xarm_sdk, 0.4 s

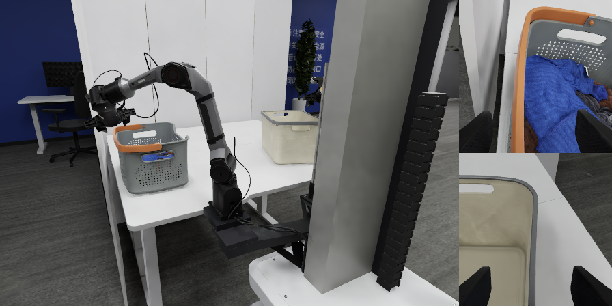R 381 -374 276, 77 -29 -56, -34 -94 2, 61. L 401 566 251, 82 -14 -55, -2 -97 23, 61. Camera -649 612 474, 85 -42 -32, -44 -90 0
right.set_servo_cartesian([381.2, -374.1, 275.8, 178.4, -55.6, -18.8])
right.set_gripper_position(516)
left.set_servo_cartesian([401.1, 566.2, 251.4, 157.7, -53.4, 17.1])
left.set_gripper_position(517)

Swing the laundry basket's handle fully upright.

right.set_servo_cartesian([381.1, -374.1, 275.8, 178.4, -55.6, -18.8])
right.set_gripper_position(510)
left.set_servo_cartesian([403.4, 580.5, 245.2, 155.0, -54.5, 19.7])
left.set_gripper_position(509)
